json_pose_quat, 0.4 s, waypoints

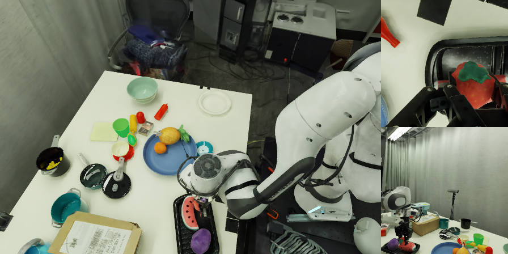R 431 172 95, 0 -3 -100, -33 94 -3, 42. Camera 403 452 975, 15 -57 -81, -97 -25 0
{"arm": {"position": [0.431, 0.172, 0.095], "rotation": [0.002, 0.166, -0.986, 0.017], "gripper": 0.042}}

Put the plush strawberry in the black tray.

{"arm": {"position": [0.425, 0.182, 0.053], "rotation": [0.001, 0.159, -0.987, 0.004], "gripper": 0.002}}
